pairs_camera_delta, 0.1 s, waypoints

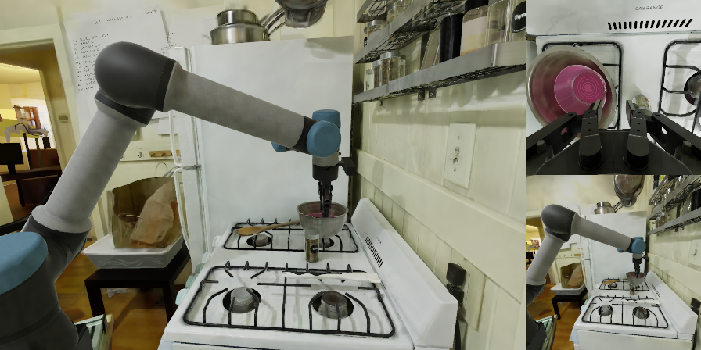R 193 107 810, 7 93 37, -11 37 -92, 35. Camera 429, -4 -98 -21

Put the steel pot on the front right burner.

position x=+0 y=+5 z=+3 rotation rx=+0.1 ry=-0.8 rz=-0.5
